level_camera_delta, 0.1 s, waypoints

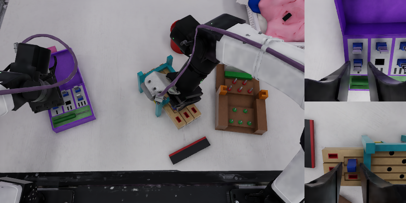R 68 598 253, -46 83 -32, -52 4 85, 29. L -284 645 273, -19 90 40, 93 3 36, 28. Camera 699, 1 92 40, 100 -1 0

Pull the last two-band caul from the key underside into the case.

R499499499500499501499 L501478500500500500502
